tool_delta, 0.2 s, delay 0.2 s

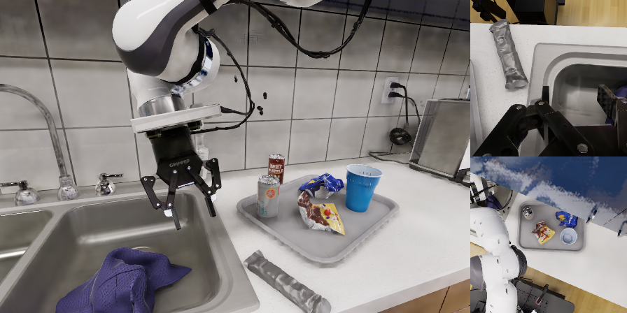R -67 232 353, 33 85 -41, -89 14 -43, 59. Camera 473, 0 31 95, 100 -2 0

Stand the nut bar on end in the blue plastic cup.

R473461511504520478501
